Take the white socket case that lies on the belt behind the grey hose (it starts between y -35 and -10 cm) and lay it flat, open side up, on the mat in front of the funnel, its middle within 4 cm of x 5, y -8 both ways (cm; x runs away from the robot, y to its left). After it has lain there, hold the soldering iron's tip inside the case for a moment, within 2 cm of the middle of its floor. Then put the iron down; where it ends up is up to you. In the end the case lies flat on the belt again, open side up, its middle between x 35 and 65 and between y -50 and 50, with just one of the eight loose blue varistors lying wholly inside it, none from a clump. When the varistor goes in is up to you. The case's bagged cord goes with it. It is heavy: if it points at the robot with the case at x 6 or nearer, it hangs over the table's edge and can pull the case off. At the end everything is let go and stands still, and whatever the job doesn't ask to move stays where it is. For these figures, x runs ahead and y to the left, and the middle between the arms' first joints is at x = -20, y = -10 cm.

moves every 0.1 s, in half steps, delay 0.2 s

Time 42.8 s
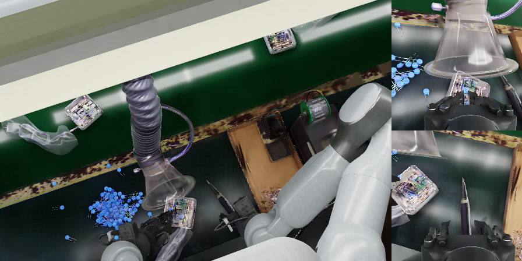C573 R522822285480594528582500557048e592704318 L480822285533580551590457509010e402753176

hold
hold
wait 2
R498516506 L503518510
R498534512 L508534520
R498544512500498500500 L510538519
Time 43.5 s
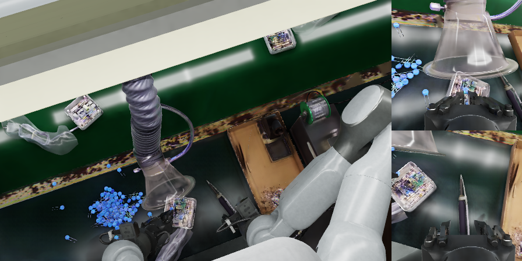C573 R523823284480594528582500557048e593706317 L480824285532580550590458509010e401753178

R499542508 L509536512e491504531
R501536504 L506522507e480494531
R502532501 L499508502
R501520498498500499460 L500500500500500500511
R501508498498500499460 L502500501501500498511
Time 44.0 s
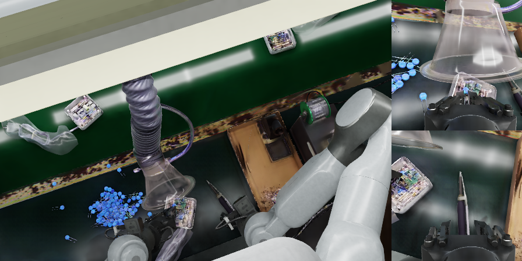C573 R522832286480594528582500558043e592709317 L481830288532580550590458509011e401755183

R500502500500500500463 L503500499501500498508
R499502502502500501483
R499502502500500500485
R500502500500498500485
R499500502500500500485
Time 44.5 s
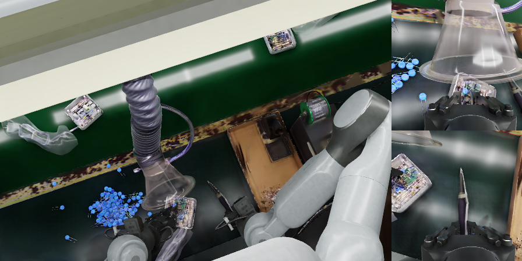C573 R522833286480594528582500557016e591710317 L481830288533580551590457509019e401754183

hold
hold
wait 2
R499476496493496495490 L493480491
R499452491484492490490 L485458482
R480422486476486489490 L467436475502500501500
